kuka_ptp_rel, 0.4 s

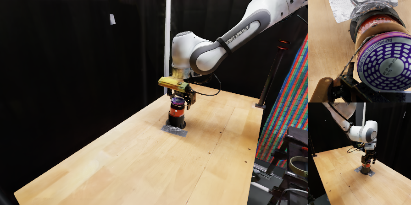R joints -16 39 28 -95 -28 128 116, 670 69 85, -1 -10 -100, 100 -3 -1, 86. Camera 350 671 473, 56 -68 -48, -77 -63 0

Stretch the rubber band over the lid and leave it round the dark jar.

PTP_REL {A1 -2.75, A2 0.81, A3 1.53, A4 -0.85, A5 2.83, A6 2.41, A7 -3.11}
GRIP(86.0)
